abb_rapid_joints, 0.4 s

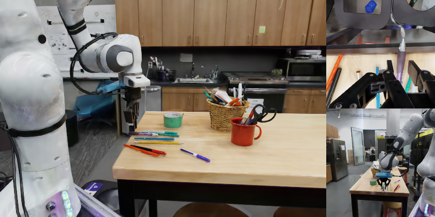R joints -24 -13 40 -159 16 150 62, 368 87 37, -1 0 -100, 86 50 -2, 26. Camera -199 -513 337, 76 60 -27, 62 -79 -1
MoveAbsJ [-23.9,-12.9,40.4,-159.1,15.7,149.9,62.2], vmax, fine, tool0;
g_MoveTo 26.4;

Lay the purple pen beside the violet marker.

MoveAbsJ [-26.2,-8.1,42.1,-159.2,11.8,155.2,65.5], vmax, fine, tool0;
g_MoveTo 25.6;
